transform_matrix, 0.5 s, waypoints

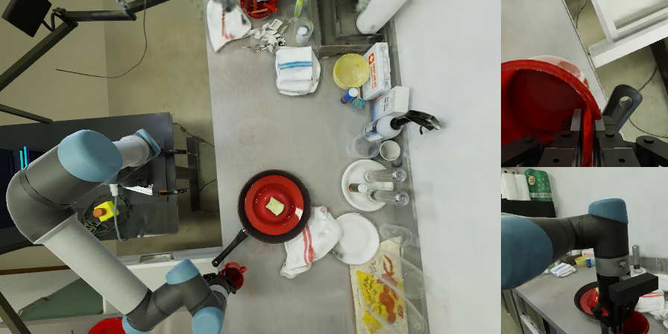R 421 -427 169, -1 0 -100, -92 39 1, 5. Camera 555 -81 1046, 0 6 -100, 100 -7 0
matrix: -0.390 -0.921 -0.007 0.421 -0.921 0.390 0.004 -0.427 -0.001 0.008 -1.000 0.169; gripper: 0.005

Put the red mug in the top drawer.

matrix: -0.503 -0.864 0.003 0.338 -0.864 0.503 0.001 -0.461 -0.003 -0.002 -1.000 0.235; gripper: 0.000
